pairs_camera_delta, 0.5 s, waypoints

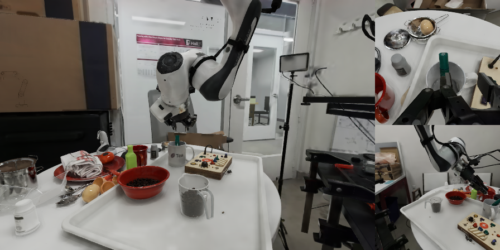R -27 14 750, 5 51 86, 100 4 -9, 38. Camera 322, 1 -98 -18

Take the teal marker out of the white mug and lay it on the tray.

position x=-16 y=+11 z=+11 rotation rx=+1.5 ry=-3.7 rz=-2.1 grip=+1
